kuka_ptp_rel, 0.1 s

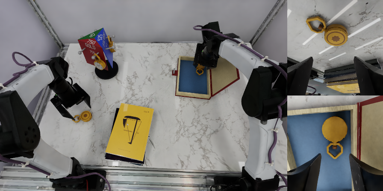R joints 12 133 113 -42 12 20, 530 -213 61, 49 -10 -87, -19 -98 0, 52. L joints 12 100 70 -63 -2 -36, 261 344 71, -7 0 -100, 74 -67 -5, 77. Camera -3 24 704, 48 7 -87, 5 -100 -5

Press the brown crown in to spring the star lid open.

R: PTP_REL {A1 -0.04, A2 0.06, A3 0.50, A4 -0.33, A5 -0.05, A6 0.07}
R: GRIP(51.0)
L: PTP_REL {A1 -0.52, A2 0.52, A3 0.43, A4 0.12, A5 0.10, A6 5.50}
L: GRIP(81.9)
